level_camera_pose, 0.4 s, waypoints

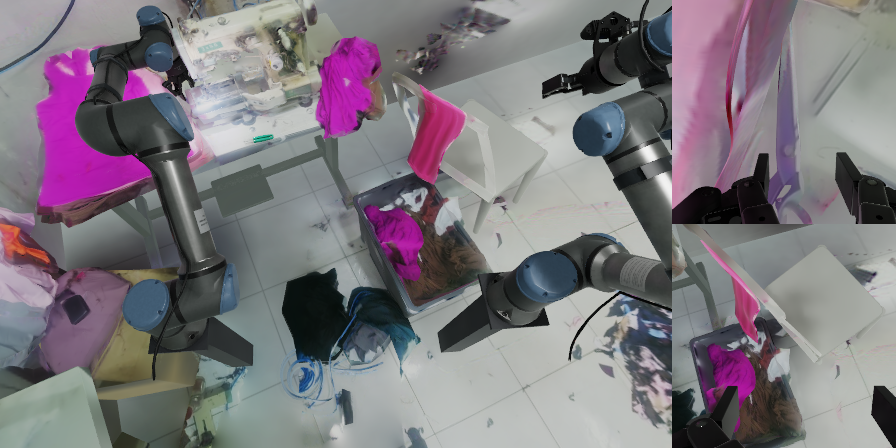R 512 685 663, -3 88 47, 100 -1 8, 88. L -567 1053 1049, 0 100 0, 60 0 80, 47. Camera 1093, -2 90 44, 100 2 0
R628671416497588547600499508088 L358763512500600500560500580047

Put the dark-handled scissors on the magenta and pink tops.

L359770513501600501560499580047
